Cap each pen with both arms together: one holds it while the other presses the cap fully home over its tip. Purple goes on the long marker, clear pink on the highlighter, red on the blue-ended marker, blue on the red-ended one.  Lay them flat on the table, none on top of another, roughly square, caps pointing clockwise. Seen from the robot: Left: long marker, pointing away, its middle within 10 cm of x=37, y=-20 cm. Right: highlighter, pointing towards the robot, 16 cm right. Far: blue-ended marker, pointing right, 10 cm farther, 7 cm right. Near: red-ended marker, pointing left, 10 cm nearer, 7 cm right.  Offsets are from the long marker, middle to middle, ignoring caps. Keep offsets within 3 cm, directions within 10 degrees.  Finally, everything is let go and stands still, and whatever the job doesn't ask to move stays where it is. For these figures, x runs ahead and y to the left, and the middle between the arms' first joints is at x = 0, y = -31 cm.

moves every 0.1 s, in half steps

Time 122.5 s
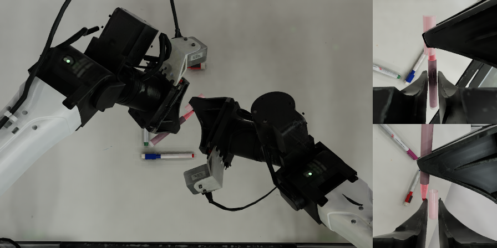C579 R501652287416547528464414536012 L497654280562579497558453433010

R455506417479468511490 L550456570537502471491
R454510400472460512490 L560442583546502465491
R450512380467450514490 L569424594554502459491
R440508356462440519490 L584404614566502452491
R441508358464440518490 L582404613566502452491
R442508357464440518490 L582404613564502452491
R461514395470458511490 L560434583546502465491
R479518431476476506490 L538462553529502477491
R500522465483494501490 L516482521512502488491
R523524497489510494490 L493504490494500501491
R522524495489510494490 L494504492
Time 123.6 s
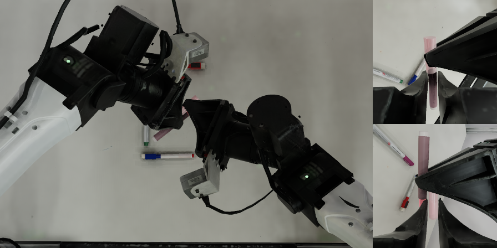C579 R500651286415545526465413534012 L498653282563578499557453432010

R519524494488508497490 L495502493
R518524490488508497490 L495502493
R518524490488506497490 L497502493
R515524489488506497490 L497502493
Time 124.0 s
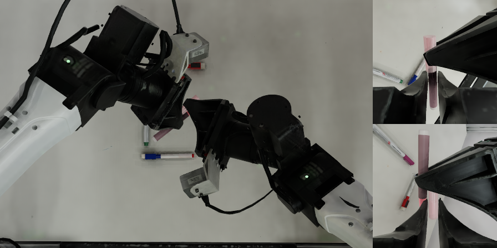C579 R500651286415545527465413535012 L498653282563578499557453432010

R515524489488506497490 L495502493
R514522487489506496490 L495502493
R514524487489504496490 L497502493
R512522488491502495490 L499502492
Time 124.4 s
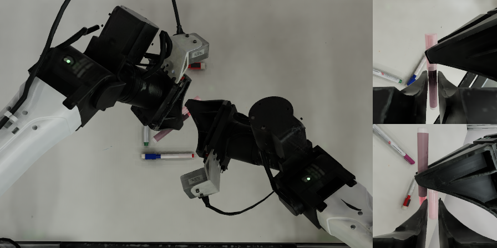C579 R501651285415545528466413536012 L498653281563577498556452433010

R509524492491502495490 L498502494
R508522492493502494490
R506520493493500494490
R506518493494500496490
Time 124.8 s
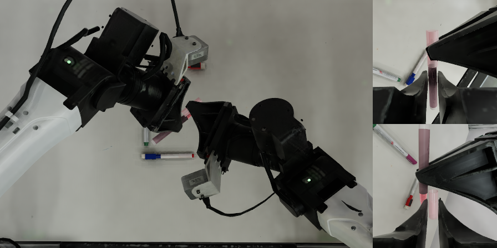C579 R501652285415546528466414537012 L498654280563578497557452433010

R504516494494500496490
R505514496494500496490
R505514496
R503514497
R503512497
R503512497
R506512499
R510512502
R521512513
R531512521
R538512527
R535508526
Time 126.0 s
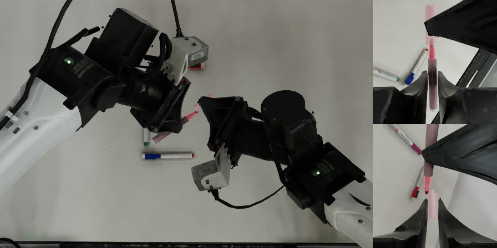C579 R508656288418550529465417544012 L498653280563577496556451433010

R515496520504492500490 L502498504
R498472520514486507490 L500500504
R482448523523486512490 L499504503
R474438525526486515490 L499506503
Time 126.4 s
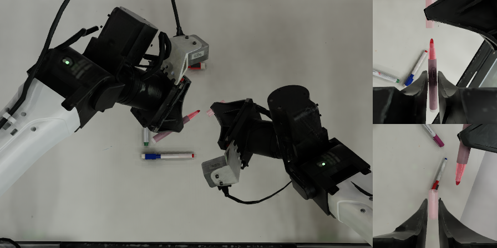C579 R513662287422557525461424552012 L498653280564577497555451433010

R470436526529486516490 L496506502
R469434529529486516490 L496506502
R469432529529486516490 L498506501
R469434529529488516490 L496506502
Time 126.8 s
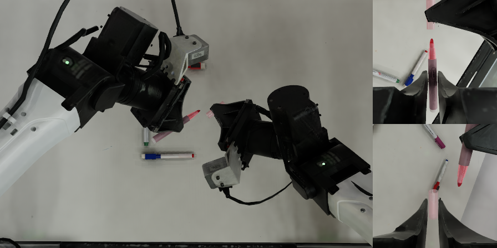C579 R512662286421557524461424551012 L498653280564577497555451433010

R471434530529490516490 L498506501
R475438533526492515490 L498506501
R480448528523496512490 L498506501
R488462523517498508490 L498506501
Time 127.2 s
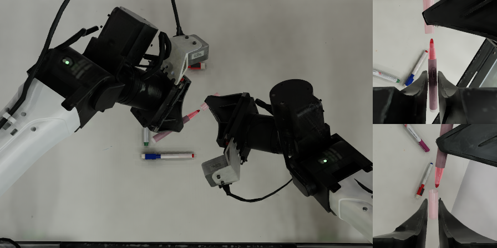C579 R509656289417550525463417542012 L498653280564577498556451433010

R495480513511500504490 L498504501
R498492505 L498504501
L500504500
hold
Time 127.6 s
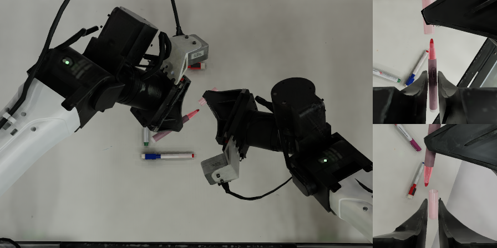C579 R508653290416548526464415539012 L498653280564577498556452433010

R502504499
R502504499
R502506499
R502504499
R502504499
R502504499
R502504499
R502504499
R502504499
R502504499
R502504499
R502504499 L500502500504498498491
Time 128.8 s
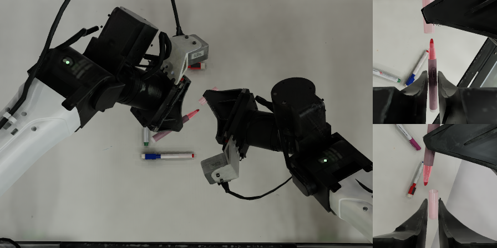C579 R509653291416548527464415539012 L498653280564577498556452433010

R501504497 L498500501507496495491
R501504497 L496498502510492489491
R501504497 L492496501516488482491
R501504497 L493484503520488480491
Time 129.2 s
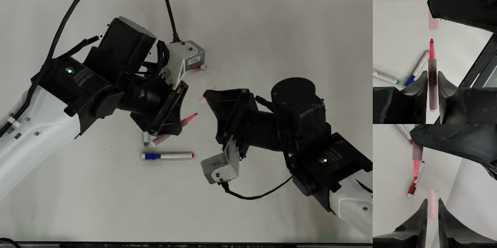C579 R509653291416548527464415539012 L497657279565576500558451434010

R501504497 L496468511523490477491
R501504497 L502464519520492480491
L503474516516494487491
L501482508509498492491
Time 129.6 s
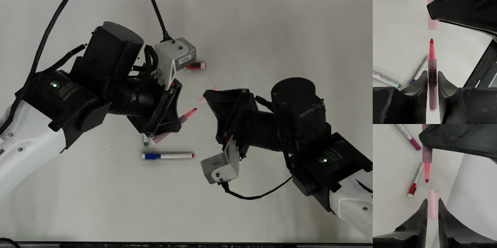C579 R509654291416548527464415539012 L497654280569572507557452433010

L499486503508498492491
L496486500506500493491
L497486499505500496491
L499484503505500496491
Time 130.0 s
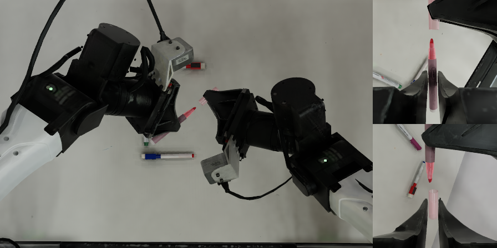C579 R509654290417548527464415539012 L497653281570571509557452433010

L503490501
hold
hold
L498502496
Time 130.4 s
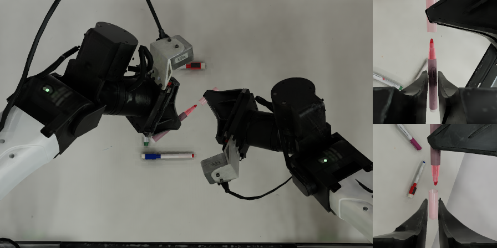C579 R509654290417548527464415539012 L497652281571570510556453432010

L498504496
L498504496
L498502496
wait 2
R497500499
R495500498
R491500495500498500490
R491500495
R488500492500496500490
R484500489
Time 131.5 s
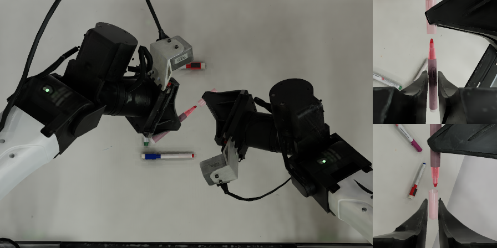C579 R508654290416548526464416539012 L497652281571570510556452432010

R484500489500494500490
R484498489
R489500494
R491500495
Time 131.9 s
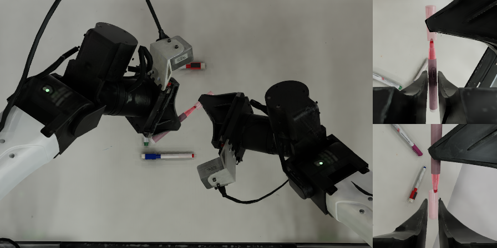C579 R507654288416548524463416539012 L497652281571570510556452432010

R495498498
R496498500
R495498498
R496498500
R496498500
hold
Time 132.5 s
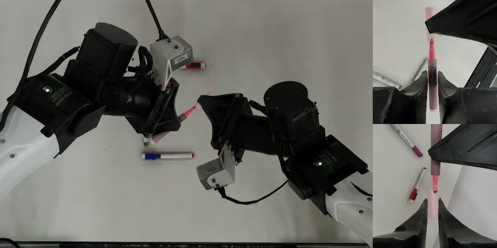C579 R506654288416548524463416539012 L497653281571570509556452432010

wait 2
R495498498
R491498495
R486496493501504502490
R485496491
R485496491501506502490 L503498503
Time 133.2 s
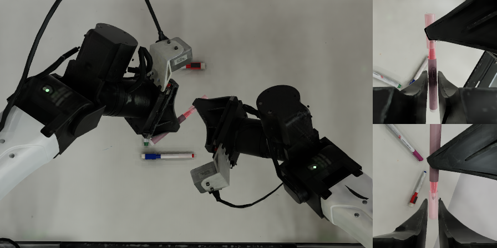C579 R504654286416549524462416539012 L497653280570570509556452433010

R488496492503508501490 L504498505
R490496491503508501490 L506498504
R492496491503508501490 L505496502
R481494471498494505490 L520480522513502490491
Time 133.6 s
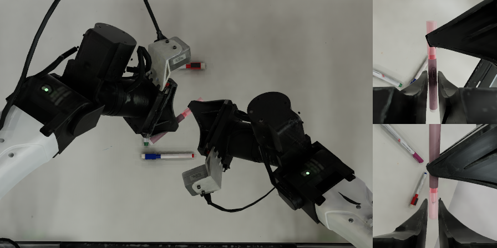C579 R502654286417550526463417541012 L496653281570571509557452433010

R466492447494480511490 L534462542525502483491
R451488421489464516490 L546440565539500474491
R437486394485450520490 L559418586551500467491
R426482369480438524490 L571392604565500459491
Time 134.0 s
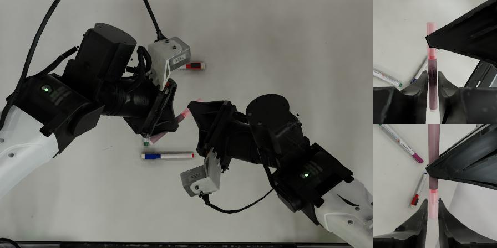C579 R501654285417549526464416541012 L496653281570571510557452433010

R416478342475424528490 L582366624577500451491
R422482346474428526490 L578370619575500452491
R423482348474428526490 L578370619573500453491
R443486388482448519490 L559406590555500465491
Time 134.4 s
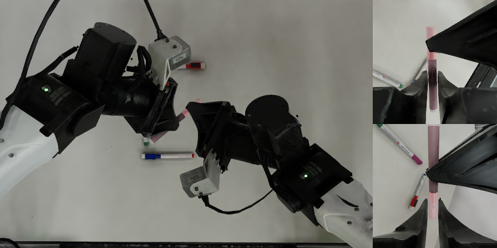C579 R501654285417549526464416540012 L496653281570570510557453433010

R461492430490466513490 L542442562536500478491
R486494467496486506490 L522472530517500488491
R510496502504504498490 L502500499499500498491
R507496501
R506496498
R506496498 L504498500
R506496498 L504498500
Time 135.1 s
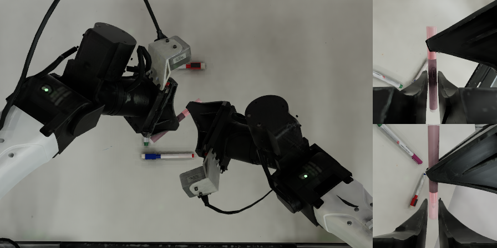C579 R501654285417549527464416540012 L496653281570570510557453433010

R506496498 L504498500
R505496496 L504498498
R503496497 L504498498
R503496497
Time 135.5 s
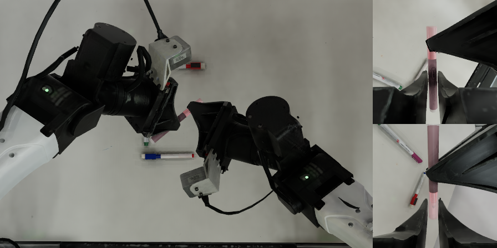C579 R501654285417549527464416540012 L497653281571569510556452433010

hold
hold
hold
hold
L496500502501500502517
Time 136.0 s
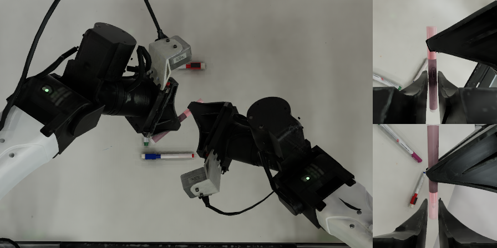C579 R502654285417549528464416540012 L497653281572569510556451433010

L496500502501500502516
L496500502501500502515
hold
R498496501
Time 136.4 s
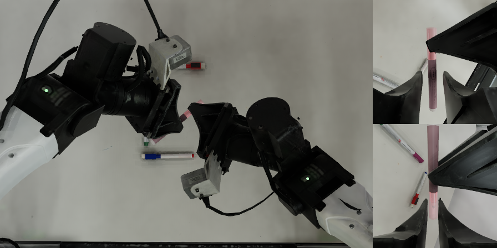C579 R502654285417549527463416540012 L497652281572569510556452432025

R498496501
R498496501
R498496501 L496498502
R498496501 L494492502
R498496501 L489476509
R498496501 L485462515
R498496501499500503490 L454456531502490506500
R498498501497502503490 L424462542504480509500
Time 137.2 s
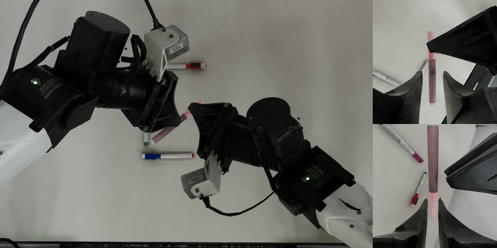C579 R502654285417549527463416540012 L495647284572569512557453433025

R501502502488510503490 L384484548501466517515
R503504503478518501490 L358494555503458523515
R508512503459534500490 L371500549503462523515
R513518505445550498490 L393508535502468521505
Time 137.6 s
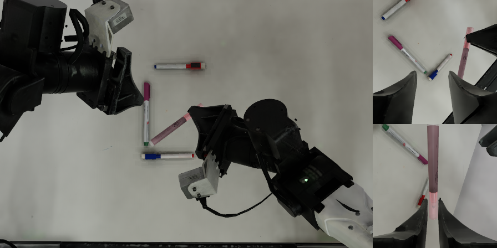C579 R502655283418551527465419547012 L478644292564572527571457444041

R521522513428572499490 L437516514499482518500
R524526516416590497490 L466520502497492512500
R531538517408606499490 L482520495496498511500
R539554514403616496490 L484518494495498509500
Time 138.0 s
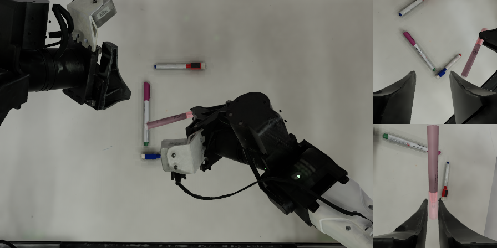C579 R503657284429561534491443582012 L472644295559574532576462448044

R545564509407624497490 L486518493494498507500
R548562505411630497490 L487516495494498507500
R545558504423634498490 L489516494495500504500
R545552504430636500490 L492512497
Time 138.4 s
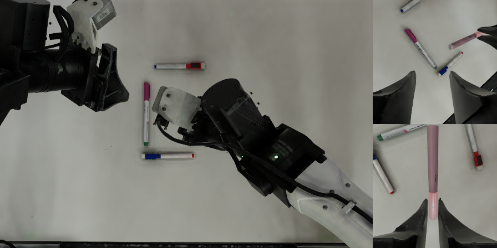C579 R506664285449577539539480590012 L471645294557576531577463449044

R544548505444638500490 L495510498
R545546504452640501490 L498506501
R542542506465636500490
R540538507474630500490
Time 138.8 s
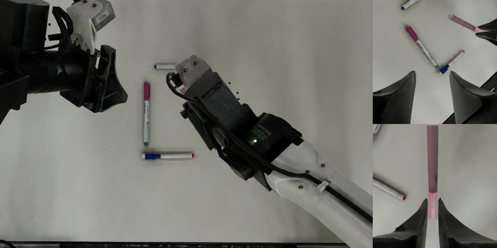C579 R510670284470586542580498560012 L471645294557576531578463449044

R537534510484614498490
R533534512492600497490
R528540514498576496490
R523546514502558495490
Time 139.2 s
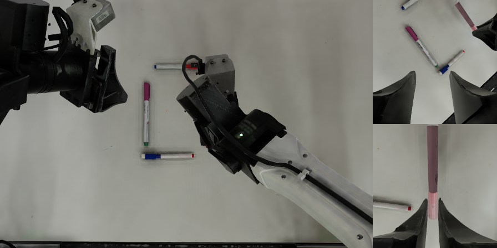C579 R513676284490589544599503516012 L471645294557576531578463449044

R519550514505540491490
R519554514505528491490
R517554510504518489490
R518546512504514489490
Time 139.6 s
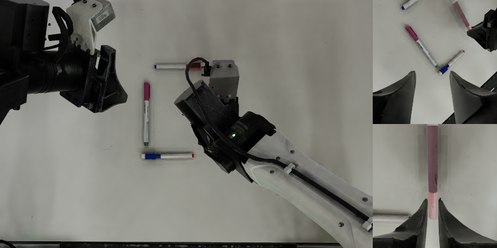C579 R514681284494590544600504506012 L471645294557576531578463449044

R514534513505510491490
R514524513507510491490
R518520512504508489490
R519518509503508488490
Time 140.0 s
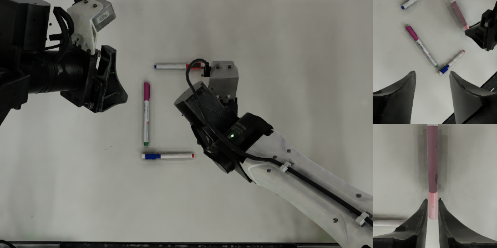C579 R513683285493589545600505505012 L471646294557576530578463449044

R521518508503508488490
R521518508503508488490
R518516507502508488517
R513510505503506492517
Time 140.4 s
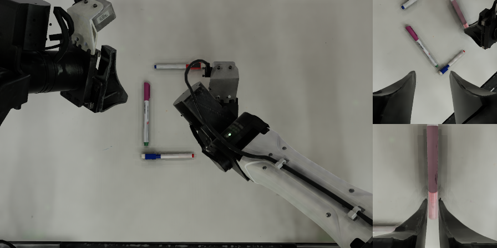C579 R515685285498589546600501503019 L471646294557576530578463449044

R508504503502504495516
R505498502
hold
hold
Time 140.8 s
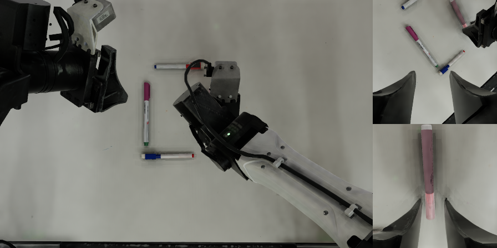C579 R516685286500588547600499501028 L471646294557576531578463449044

hold
R498494496
R498488496
R499466498
R498446496
R508422503500502504500
R514400513501504508500
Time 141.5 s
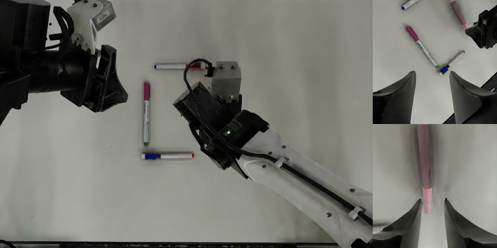C579 R517682285503589545600497501028 L471646294557576531578463449044

R548382525503510512511
R577378532501516513511
R584394529497514512513
R571412517496508511505
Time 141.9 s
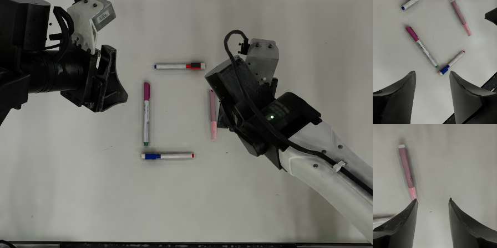C579 R528668291504588547599501489041 L471646294557576531578463449044

R534442503495498509500
R510464493496492506500
R497474493496490506500
R490474498499492507500
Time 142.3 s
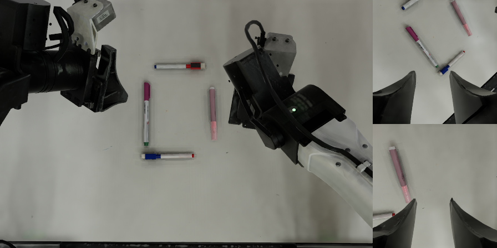C579 R532665290504589544599501488043 L471646294557576531578463449044

R489474500501492508500
R490472502501492508500
R491474504503494507500
R495478504502496506500
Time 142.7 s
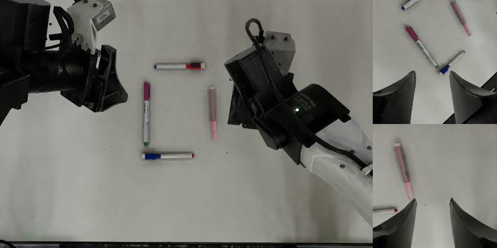C579 R530663290501590545600504491043 L471646294557576531578463449044

R499488503
hold
R503504501
R503504501
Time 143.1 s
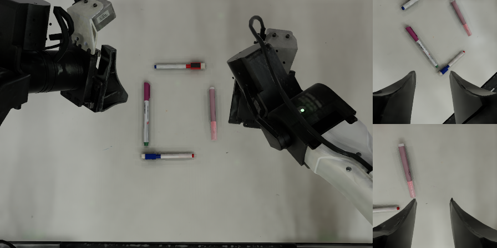C579 R530662290499589545600505492043 L471646294557576531578463449044

hold
hold
hold
hold
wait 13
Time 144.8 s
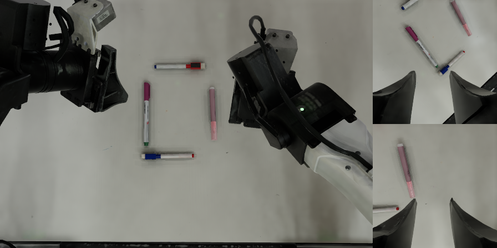C579 R530662290500590544600505492043 L471646294557576531577463449044

done
